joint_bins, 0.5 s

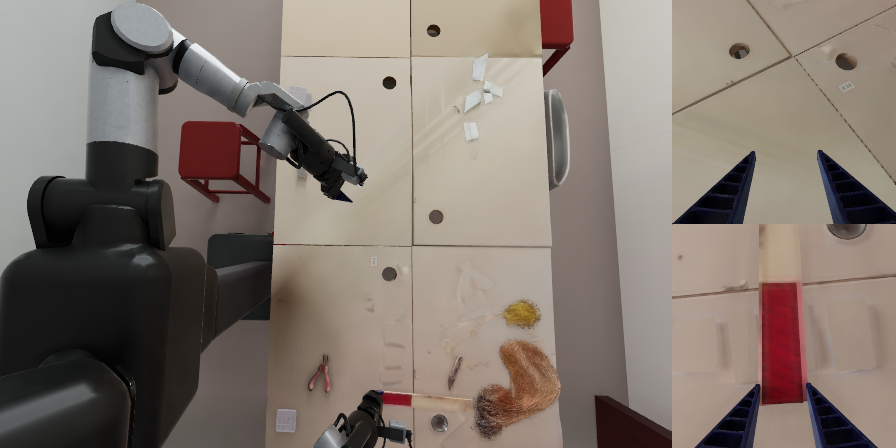R joints -53 -64 67 -88 -46 45 -30, 491 -320 62, 53 -3 -85, -7 -100 -1, 41. L joints 13 87 -7 -118 79 21 97, 391 323 183, 63 -37 -68, -50 -87 0, 55. Camera 339 168 914, 0 8 -100, 100 2 0

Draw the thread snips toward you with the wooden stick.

125 115 139 158 69 88 45 50 128 128 128 128 128 128 128 138
